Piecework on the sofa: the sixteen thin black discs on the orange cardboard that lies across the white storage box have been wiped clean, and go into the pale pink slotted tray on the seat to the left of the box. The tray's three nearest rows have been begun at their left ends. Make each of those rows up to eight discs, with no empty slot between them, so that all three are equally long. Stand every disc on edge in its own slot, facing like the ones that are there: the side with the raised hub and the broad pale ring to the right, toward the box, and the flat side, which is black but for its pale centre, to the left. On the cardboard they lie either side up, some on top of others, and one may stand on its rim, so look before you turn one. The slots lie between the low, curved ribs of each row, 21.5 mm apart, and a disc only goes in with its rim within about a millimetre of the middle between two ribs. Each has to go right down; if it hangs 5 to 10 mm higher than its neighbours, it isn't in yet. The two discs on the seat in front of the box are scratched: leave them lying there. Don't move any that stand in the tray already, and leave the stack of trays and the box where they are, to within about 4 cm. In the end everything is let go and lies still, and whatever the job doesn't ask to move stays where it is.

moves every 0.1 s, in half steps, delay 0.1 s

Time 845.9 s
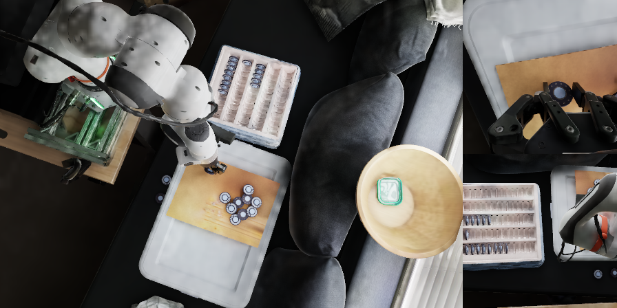C577 R477836314502598481588489454041e461673350

R444460524421474558490e532618970
R463456509426476549490e492626933
R476466508428476543490e450652911
R486478511434474541490e412670875
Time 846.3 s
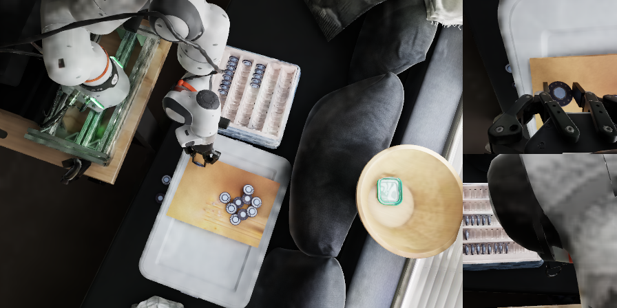C577 R468835318485591462592499460041e469679384

R502500505450478531490e416660783
R512520497462484519490e432642689
R519530484476492508490
R514534476490498502490
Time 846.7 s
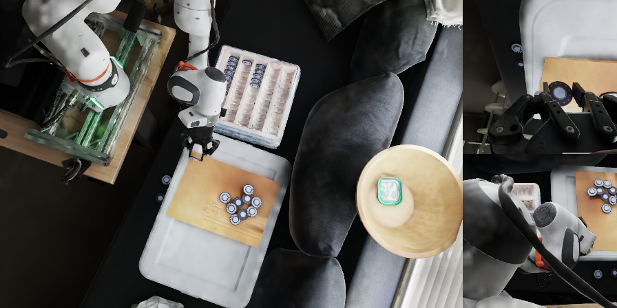C577 R466834322478578441595505470041e461695421

R510522474
R511512485504506497490
R514508498505506498490
R513504506505504498490
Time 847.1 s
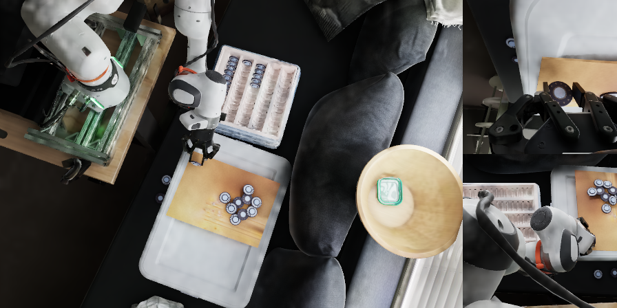C577 R466837318477575438595504470041e460703424

R511504510
R510504511
R506504510
R503504508
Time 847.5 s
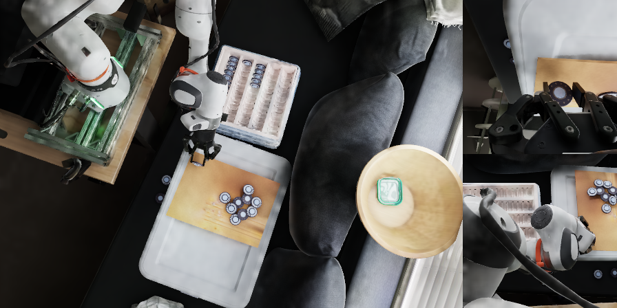C577 R468837318478575438595503470041e461703424

R498502508
R497500507
R497500505
R497500505
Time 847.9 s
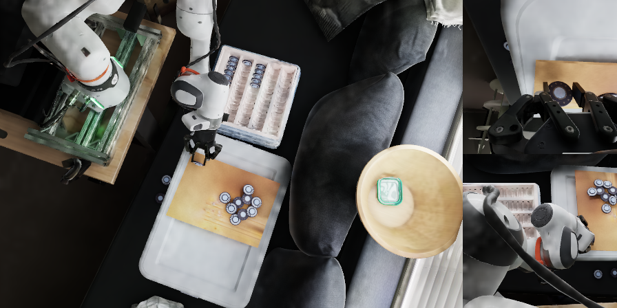C577 R468837318477576439595503469041e461702423

hold
hold
hold
hold
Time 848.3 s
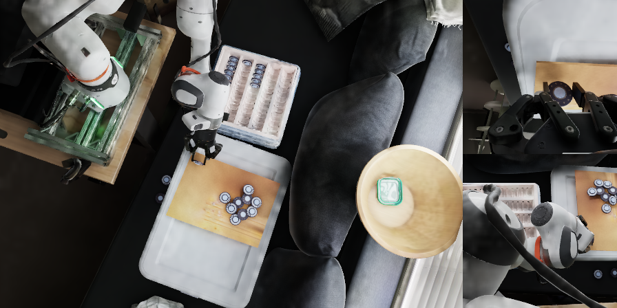C577 R468837319477577440595504469041e461701423

hold
R498504499
R499510497
R502516496
R502522496
R504520495
R505518494
